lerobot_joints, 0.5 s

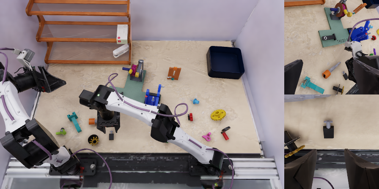R joints 67 151 151 -91 0 64, 157 146 67, -2 -3 -100, 6 -100 3, 47. L joints 39 81 78 -67 67 38, 295 349 268, 67 -64 -37, -44 -75 50, 89. Camera -154 12 966, 48 -1 -88, 0 -100 1
{"right_j1.pos": 66.9, "right_j2.pos": 151.2, "right_j3.pos": 150.8, "right_j4.pos": -91.0, "right_j5.pos": 0.4, "right_j6.pos": 63.8, "right_grip.pos": 53, "left_j1.pos": 38.8, "left_j2.pos": 81.5, "left_j3.pos": 77.8, "left_j4.pos": -67.2, "left_j5.pos": 67.3, "left_j6.pos": 37.6, "left_grip.pos": 99}

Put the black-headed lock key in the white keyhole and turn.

{"right_j1.pos": 67.0, "right_j2.pos": 148.2, "right_j3.pos": 143.2, "right_j4.pos": -83.7, "right_j5.pos": 1.0, "right_j6.pos": 64.6, "right_grip.pos": 51, "left_j1.pos": 38.8, "left_j2.pos": 81.5, "left_j3.pos": 77.8, "left_j4.pos": -67.2, "left_j5.pos": 67.3, "left_j6.pos": 37.6, "left_grip.pos": 100}
